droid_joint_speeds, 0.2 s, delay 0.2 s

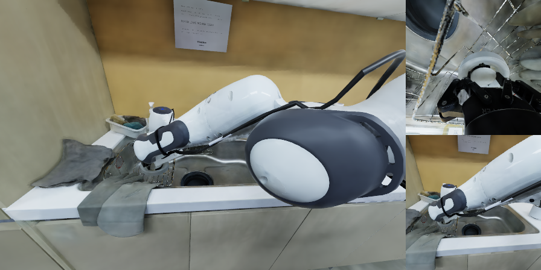R joints 35 69 4 -55 -4 145 1, 685 517 199, 25 21 -95, -59 81 2, 74. Camera 125 363 662, 88 -14 -45, -13 -99 6

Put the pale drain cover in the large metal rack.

[-0.01, 0.00, 0.01, 0.00, 0.01, 0.00, -0.01, 0.00]
